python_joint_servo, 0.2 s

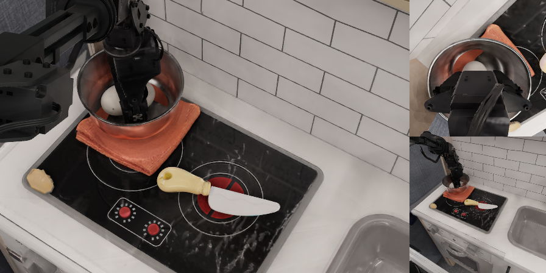R joints 22 36 -5 0 58 63, 374 154 25, 1 1 -100, -66 -76 -1, 50. Camera 43 -174 616, 47 32 -82, 56 -83 0
arm.servo_j([0.382, 0.625, -0.087, -0.007, 1.004, 1.095])
arm.gripper.move(0.050)

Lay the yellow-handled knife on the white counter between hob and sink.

arm.servo_j([0.376, 0.582, -0.098, -0.008, 1.062, 1.110])
arm.gripper.move(0.051)
